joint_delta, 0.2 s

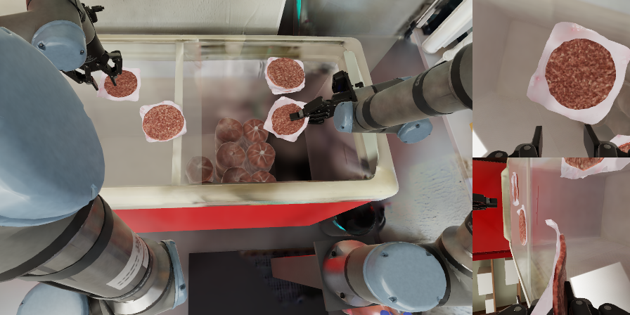R joints -95 -122 -128 -38 159 -20, 429 -219 22, -3 94 -34, 0 -34 -94, 12. L joints -76 -103 -112 -55 91 0, 533 304 76, -1 1 -100, 25 -97 -1, 45. Camera 56 41 722, 35 -10 -93, -10 -99 7

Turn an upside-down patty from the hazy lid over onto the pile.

R500496501504500500500 L505501504498500505499
